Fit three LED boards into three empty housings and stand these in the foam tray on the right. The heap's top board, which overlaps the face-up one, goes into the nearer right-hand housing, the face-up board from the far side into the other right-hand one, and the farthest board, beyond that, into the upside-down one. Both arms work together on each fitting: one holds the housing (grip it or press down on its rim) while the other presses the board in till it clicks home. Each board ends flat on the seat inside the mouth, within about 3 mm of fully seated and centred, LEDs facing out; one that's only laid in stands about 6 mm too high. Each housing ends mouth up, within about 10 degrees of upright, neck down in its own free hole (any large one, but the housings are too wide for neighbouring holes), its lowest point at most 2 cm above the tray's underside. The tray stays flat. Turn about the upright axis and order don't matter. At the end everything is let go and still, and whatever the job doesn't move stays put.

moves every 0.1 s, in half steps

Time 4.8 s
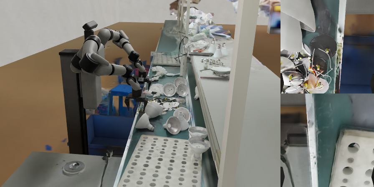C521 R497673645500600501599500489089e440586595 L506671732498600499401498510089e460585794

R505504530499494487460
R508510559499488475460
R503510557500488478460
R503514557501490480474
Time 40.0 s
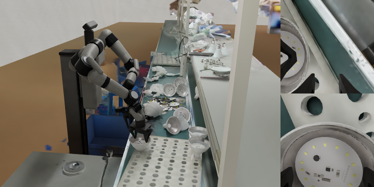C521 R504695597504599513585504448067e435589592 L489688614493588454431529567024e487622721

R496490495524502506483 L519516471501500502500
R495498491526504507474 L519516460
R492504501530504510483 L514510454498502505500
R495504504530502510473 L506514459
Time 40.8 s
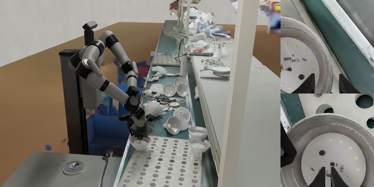C521 R504694595496590543583527451003e436593592 L494696605491589456431527567024e483624710

R499500503519502504494 L494514485
R498502505514502503500 L495508487
R497508508508500503500 L496500489496500501476
R498510507 L497498493496500500476
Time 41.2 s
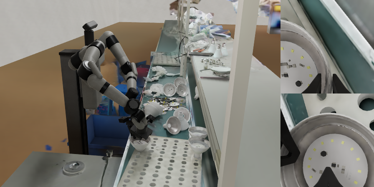C521 R503694595495587550582532452000e437595592 L494697603491589456431527567008e482624708

R500510504 L498498494497500499489
R499510503
R499512503 L497500497
R499510503
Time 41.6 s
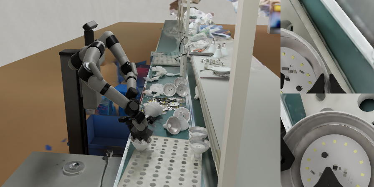C521 R504696596495586550582533452000e438597592 L494697603491589455431527567005e482624708

R499506503
hold
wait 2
R503506501496500500500
R503510501492500501500
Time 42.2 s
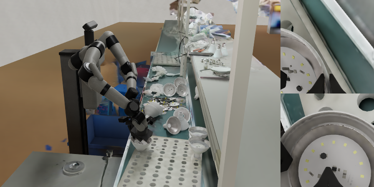C521 R504697596495587549582532452000e438597592 L494697603491589455431528567005e482624708

R503508503
R500506504
R499506503
R498506501
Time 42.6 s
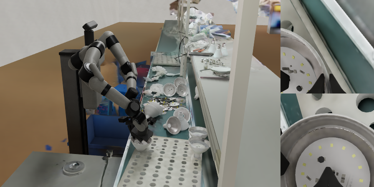C521 R504698596495588548582531452000e439598592 L494697603491589455431528567005e482624708

R498508501
R497508499
R497506497
R497510499
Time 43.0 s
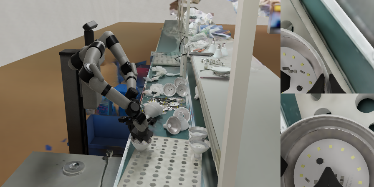C521 R505699596495588548582531452000e439598592 L494697603491589455431528567005e482624708

R497512499
R496512500
R496510500
R496508500
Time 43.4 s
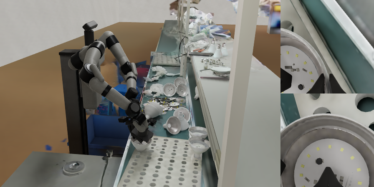C521 R505699596494588548582531452000e439599592 L494697603491589455431528567005e482624708

R495508498
R496506500
hold
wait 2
R499486498 L500502500500500500519
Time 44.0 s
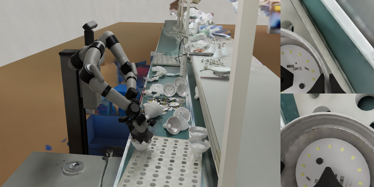C521 R504700596494588548582531452000e439598592 L494697603491589455431528567006e482624708

R500470500 L498500501500500500519
R501446502 L501500502500500500515
R502426495 L504496499
R502422493 L505480507
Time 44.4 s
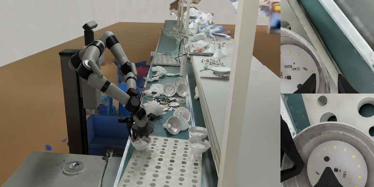C521 R505691597495588547582530452000e437593592 L493697603491589455431527567022e482624709

R497430497 L506464515
R496458500 L515452533501504497500
R496482501 L523450549505508496500
R495494504 L524470540505504496500
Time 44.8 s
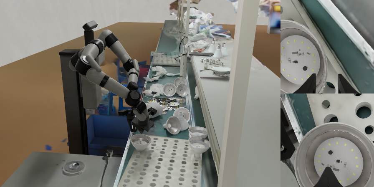C521 R505684596495588547583530452000e435588592 L494688609491589455435529570022e487620716

R493496505 L530492544506514489500
R493496505 L534502554509526484500
R495496504 L546504564508532477500
R496498501 L545508566510532477500
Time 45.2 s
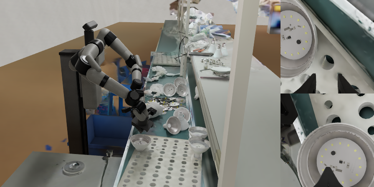C521 R505684597494588547582531452000e435588592 L501688618493592460451532581022e490615722

L540508566511534479500
L542506563511534479500
L544506564510532477500
L542508565510532477500
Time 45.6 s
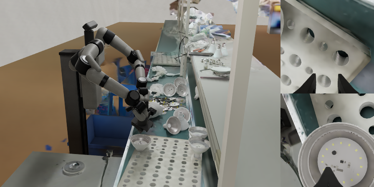C521 R504684597494588548582531452000e435588592 L508690631498595468477531592022e493608729

L544508564508534477500
L545506560508534477500
L547508561508532477500
L545508562508532477500
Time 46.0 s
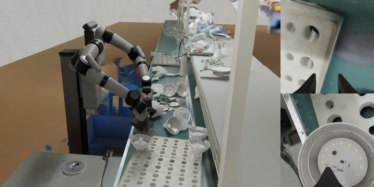C521 R504684597494588548582531452000e435588592 L516692643505596473504527596022e493603733

L545510562508532477534
L545510562509532479534
L545510562509532479521
L543510561508532477500
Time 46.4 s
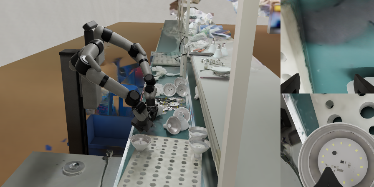C521 R504684597494588548582531452000e435588592 L524695655514596476530519594055e493598736

L543510561508532477500
L543510561509532479500
L543510563509532479500
L543512561509534479500
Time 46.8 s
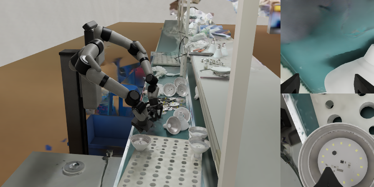C521 R504684597494588548582531452000e435588592 L532698667523595478553507584055e493595738

L539512556508530482500
L533508547507524484500
L525506537506520487500
L517502521503512492500
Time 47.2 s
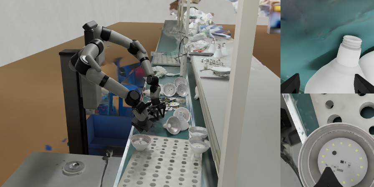C521 R504684597494588548582531452000e435588592 L537701676528594478567498575055e493594739

L517500515502510493500
L517500517501512491500
L516502520502510493500
L515500518502508493500
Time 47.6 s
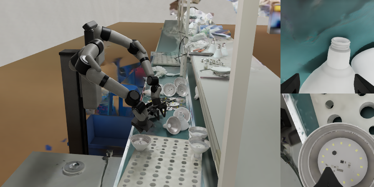C521 R504684597494588548582531452000e435588592 L539702679530593477571494570055e493594740

L515498511502506493500
L510498509500506496500
L510498509500506496500
L511498511500506496500
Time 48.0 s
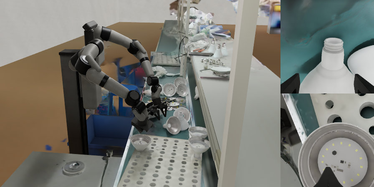C521 R504684597494588548582531452000e435588592 L540702681532592477574492567055e492594740

L513498510500504496500
L512498508500504496500
L508498505
L505496502
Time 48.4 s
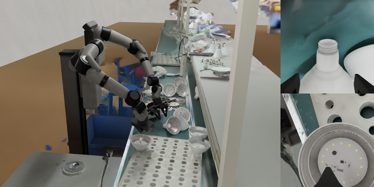C521 R504684597494588548582531452000e435588592 L541703682533592477575490566055e492594741

L504496500
L504496500
L504496500
L503496501
hold
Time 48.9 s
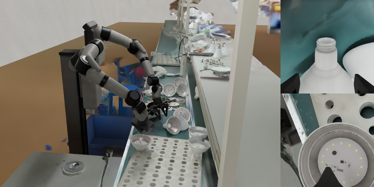C521 R504684597494588548582531452000e435588592 L542702682533591477575490565055e492594741

hold
hold
hold
R509486524498496501500 L505518492501500502496
R521470548496494501500 L513536484
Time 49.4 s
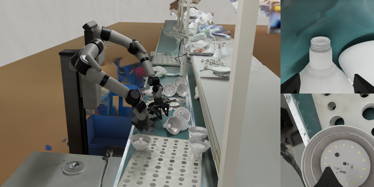C521 R504682600493588547582532452000e435587592 L545703683534591477575488566053e492595739

R527464554496492500500 L507544480
R528466551494492500500 L496544474
R527472558494490502500 L500540477
R523476553496490501500 L502532484
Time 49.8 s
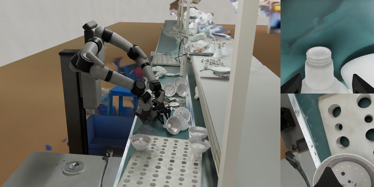C521 R509676610489589544584532455000e437585593 L547711680534591477575488565052e492603734

R525474553496490500530 L501532485
R525474555494490500530 L502534482
R523478549497490499522 L499528485
R524476551498492501504 L491516488501500502460
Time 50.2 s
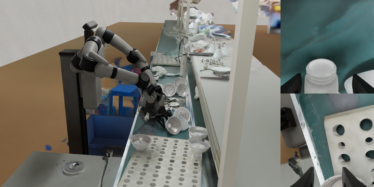C521 R513671620486590541586531459028e440585594 L548716679534591477575489565044e492608730

R523476553494492502500 L495504493501500502460
R521480543496492500500 L498502494501500502464
R523480549497490499500 L499502498501500502469
R521480550494492502500 L497502497501500502469
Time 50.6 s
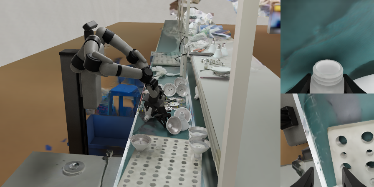C521 R517667628483591537587532461028e445586596 L548716678533592477576488565032e492607730

R527474558494490502500 L495474498501498502469
R530474568496488500500 L497446497
R527478558496490500500 L500428496499496496490
R523480553496492501500 L508428503499492492490
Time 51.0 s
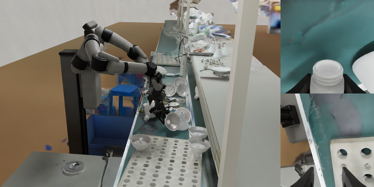C521 R521662640480592533588532466028e452586600 L545707676533592477575490565032e493601733

R523482549496492501500 L496444500498480488490
R524484544496492500500 L487454490493470481490
R521486543496494500500 L478462483490468480490
R520486541496494501500 L479466485493468481490
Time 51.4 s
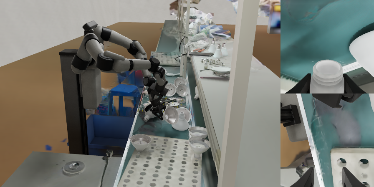C521 R525658649477593530589532469028e459586604 L541699672548586480560485579032e493595740

R519488538496494501500 L480470486495466481490
R517490534496494500500 L475472486493466481490
R516492530496494500500 L471478486493468481490
R515492527 L472484487494468483490
